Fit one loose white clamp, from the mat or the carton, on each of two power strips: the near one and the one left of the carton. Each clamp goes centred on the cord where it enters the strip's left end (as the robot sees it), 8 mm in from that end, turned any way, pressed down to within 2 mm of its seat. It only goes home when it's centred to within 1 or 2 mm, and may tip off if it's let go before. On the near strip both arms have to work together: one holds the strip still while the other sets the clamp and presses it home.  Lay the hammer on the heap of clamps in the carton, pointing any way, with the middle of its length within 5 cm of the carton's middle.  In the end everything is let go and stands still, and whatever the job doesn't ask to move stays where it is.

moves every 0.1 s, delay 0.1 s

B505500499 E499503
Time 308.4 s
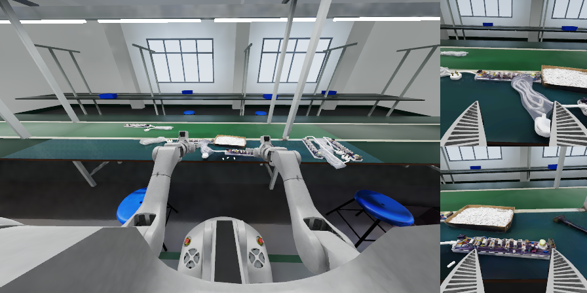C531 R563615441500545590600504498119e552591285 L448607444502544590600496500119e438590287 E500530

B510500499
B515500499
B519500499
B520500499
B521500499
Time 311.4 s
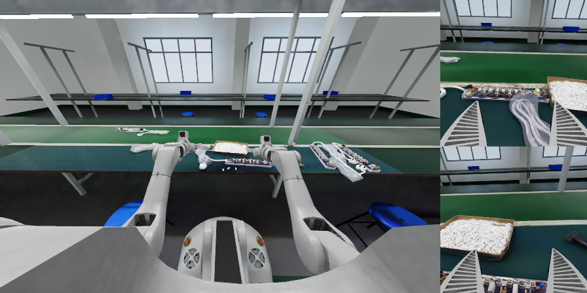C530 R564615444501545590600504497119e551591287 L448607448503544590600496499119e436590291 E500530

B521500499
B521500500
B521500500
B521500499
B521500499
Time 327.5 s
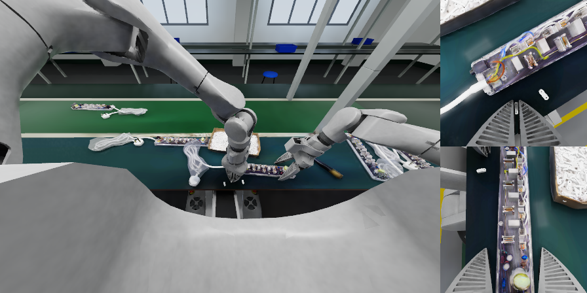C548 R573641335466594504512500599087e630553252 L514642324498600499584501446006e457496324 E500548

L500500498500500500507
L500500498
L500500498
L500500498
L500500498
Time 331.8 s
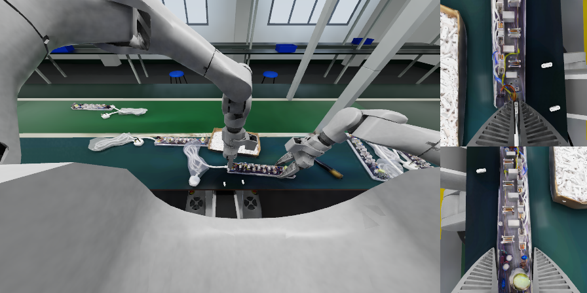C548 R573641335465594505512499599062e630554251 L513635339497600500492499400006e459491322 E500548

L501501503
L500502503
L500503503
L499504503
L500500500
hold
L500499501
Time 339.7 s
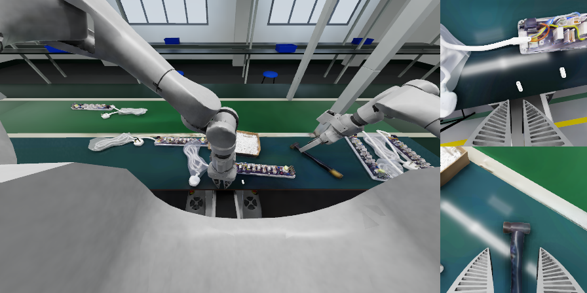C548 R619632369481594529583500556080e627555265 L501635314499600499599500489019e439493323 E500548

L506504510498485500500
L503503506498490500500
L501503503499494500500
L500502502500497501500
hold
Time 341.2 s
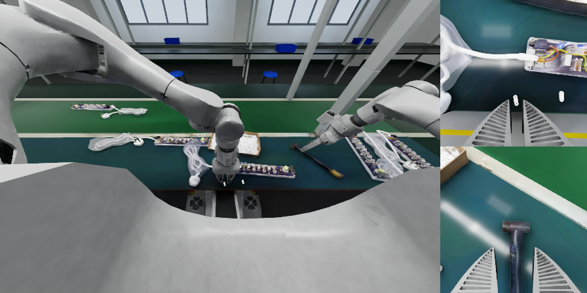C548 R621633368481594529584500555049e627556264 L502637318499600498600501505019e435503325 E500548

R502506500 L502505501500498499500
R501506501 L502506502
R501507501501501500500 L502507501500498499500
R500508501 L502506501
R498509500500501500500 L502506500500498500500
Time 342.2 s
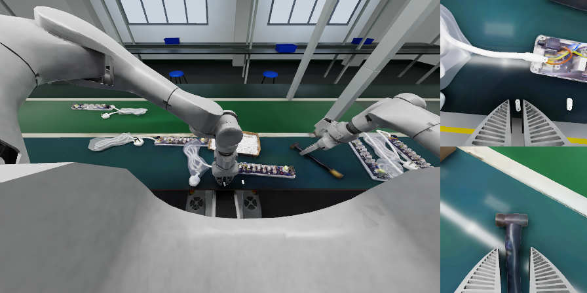C548 R622641368482594530585499552051e625561263 L502642318499600498599501511019e436506325 E500548

L502502500
L502502500
L503501501
L503500501
hold
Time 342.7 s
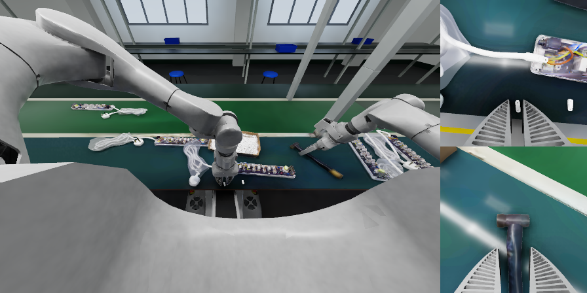C548 R621641368482594530585499552051e624562263 L502642318499600498599501511019e436507325 E500548

hold
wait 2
R500500500500501500460 L501500500500499500495
R500500500500501500460 L501500500500499500495
R500500500500500500469 L500500500500500500493
R500500500500500500476 L499500499500500500495
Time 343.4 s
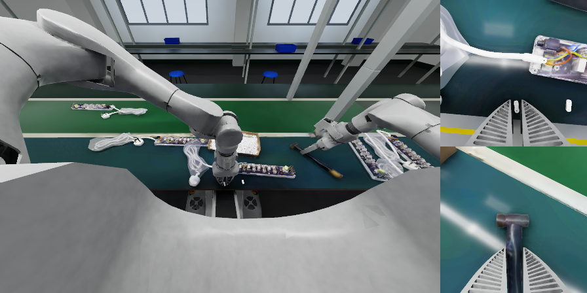C548 R621641368482594530586500552025e624562263 L502642319500600498599500511011e436507326 E500548

R500500500500500500475 L499500499500500500495
R500500500500500500475 L499500501500500500495
L499500501500500500495
hold
hold
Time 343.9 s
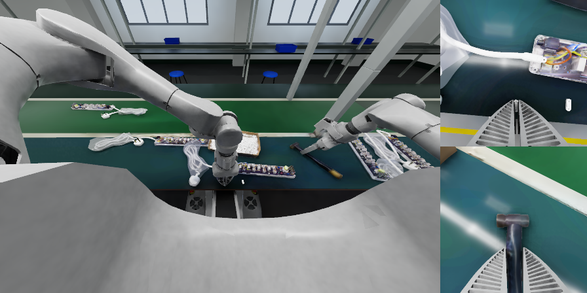C548 R621641368482594530586500552025e624561263 L502642318500600498599500511005e436507325 E500548

L500500500500500500507
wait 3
R500492500 L500494500500504500500
R500484500 L500489500500509501500
R497466501 L500476501500518501500
R496453501 L500466502500526500500
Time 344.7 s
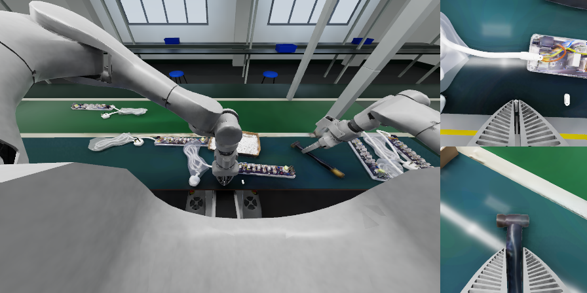C548 R621635367482594530586500552025e625559264 L503638318499600497600501497005e435501324 E500548

R480456508501498500490 L495462506500529500500
R465466512501497500490 L490462509501529501500e501453486
R450480514500495501490 L472472522501524500500e490457482
R447487518501494501490 L456480534502520500500
R446489521503494501490 L447488539501518500500
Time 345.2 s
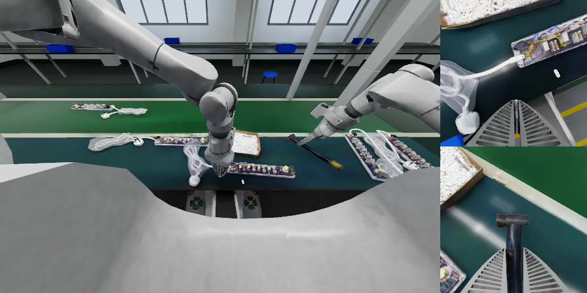C548 R603624370480594526582501557025e626554272 L493623326498600498588501452005e430486318 E500548

R447490521503495500490 L446494538500517500500
R446493519502495500490 L444498536500516500500e472498488
R450486524503495499490 L444499534499516500500e473503488
R452481529504495499490 L445497535499517501500
R450480529505494500490 L444499533499516501500
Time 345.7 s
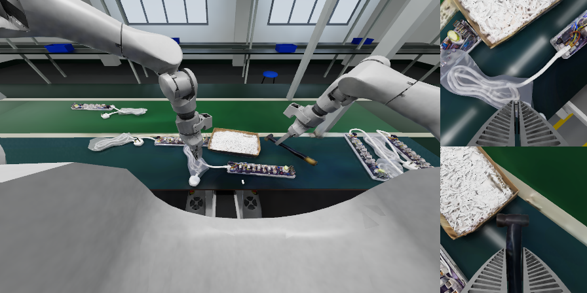C548 R576626374478595524576502565025e621550286 L466621346498600500567502425005e415485311 E500548

R448483527504494501490 L443502530498515500500
R445489521502494501490 L442503529498516500500
R444490521502494501490 L437502533498518500500e486492486
R444490521502494500490 L430499539499521501500e492486486
R443492518501494500490 L428493548500524500500e493487488
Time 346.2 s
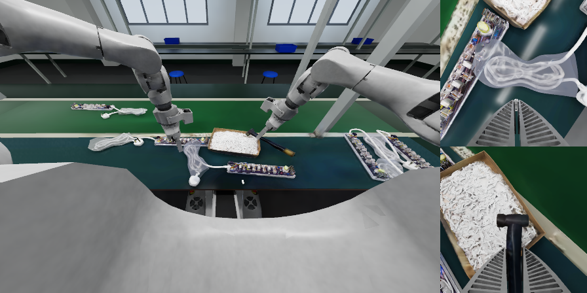C548 R550624383475594523569501572025e611547302 L443624360498600500547501412005e405490307 E500548

R443491519502494501490 L426492548500526500500e493494491
R443493518502494501490 L426493545499526501500
R443497514500494500490 L434494541500523500500
R444496514500494500490e463487527 L448499538501518499500
R445496516501494500490e464485524 L453506533500516499500
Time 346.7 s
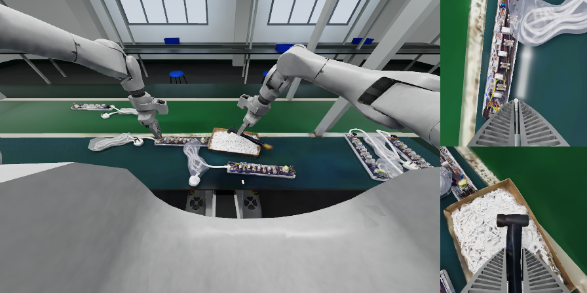C548 R523625388473594520562501578025e595546315 L410621381498600501510501401005e405491307 E500548

R456499516502495501490 L467520522499511500500
R466506511502497501490 L481531512499506500500
R483510507 L493527504
R493511503e498494503 L499519501
R499507502e503491502 L503509502
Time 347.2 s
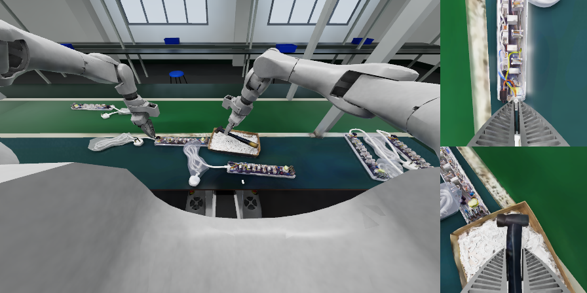C548 R509630391472594519558501581025e584544321 L399631387497600500500500400005e408501313 E500548

R499493508 L503503502
R500494506 L504501503
R500497502 L504500503
R499497502 L503500503
R499497502 L503500503
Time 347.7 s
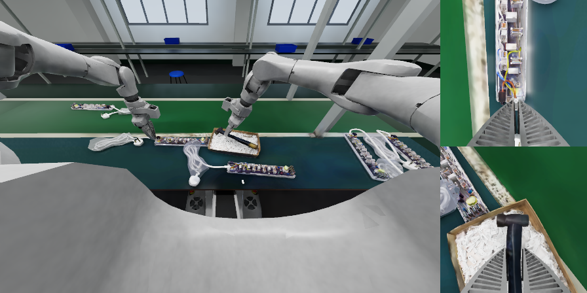C548 R509629393472594521559500581025e585542321 L400632387497600500500500400005e409502314 E500548

R500498501 L502500502
R499499501 L502500501
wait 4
L500502500
L499504499
L498505499
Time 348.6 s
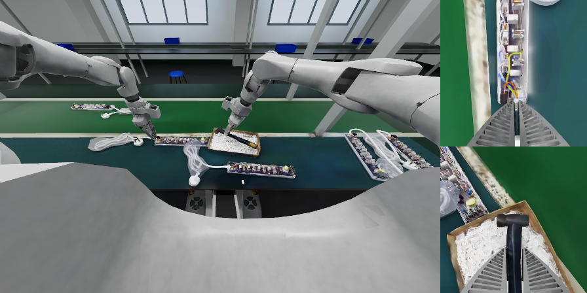C548 R509628393472594521559500581025e585542321 L400633388498600501499500400005e409503314 E500548

L498505499
L498504500
L499503500
L499503500
L499502500
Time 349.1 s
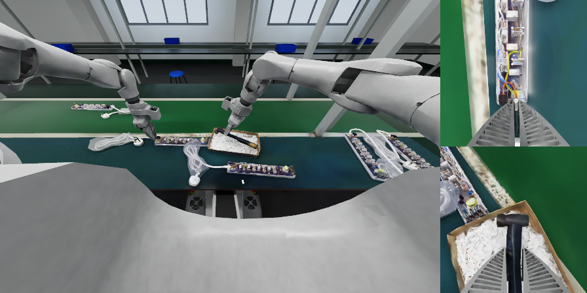C548 R509628393472594521559500581025e585542321 L400635387498600500499500400005e409504314 E500548

L500502500
L500502500
L499502500
L499503500
L500503500e505499503
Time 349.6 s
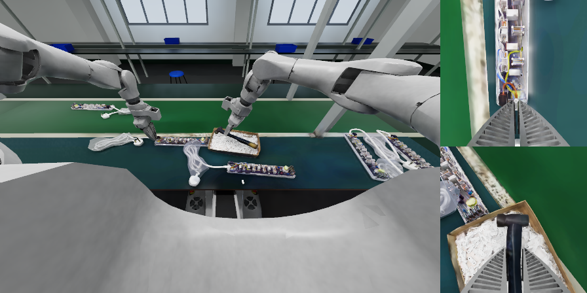C548 R509628393472594521559500581025e585542321 L400636387498600501499500400005e410504315 E500548

L500503500e505498503
L499500502
hold
L498502499
L498503499
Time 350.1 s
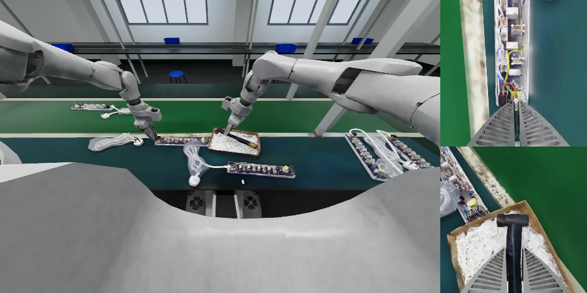C548 R509628393472594521559500581025e585542321 L400637388498600501499501400005e411505315 E500548

L498502499
L500500500
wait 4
R500503500
R500505500
R501506500
R501507499e504493501
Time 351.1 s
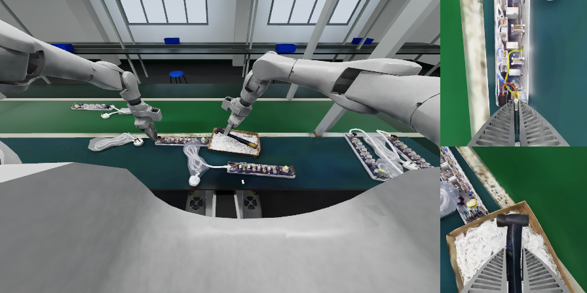C548 R509629394471593521559500581025e585541321 L401636388498600501499501400005e411505315 E500548

R501509498e504492501
R499498505
R500500503
R501505500
R500506499
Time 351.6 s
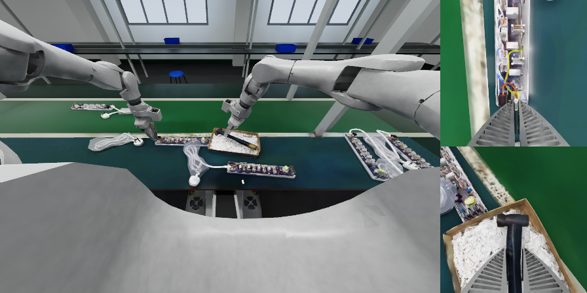C548 R509631393472594521558499581025e586540321 L401636388498600501499501400005e411505315 E500548

R501507498e502495501
R501508498e503493501
R499500504
R499500502
R499502500
